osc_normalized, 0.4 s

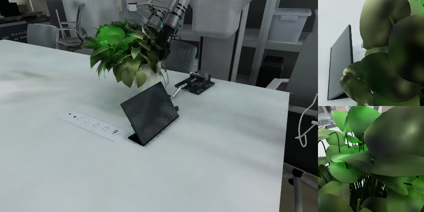R 419 -188 171, 70 -13 -70, -26 -96 -8, 4. L 454 -80 171, 50 -20 -84, -25 -96 9, 4. Camera 1080 322 419, -73 -45 -51, -51 86 -2

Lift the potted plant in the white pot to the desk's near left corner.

[0.027, 0.372, 0.250, -0.003, -0.006, 0.175, 1.00, -0.050, 0.390, 0.251, -0.001, -0.005, 0.163, 1.00]
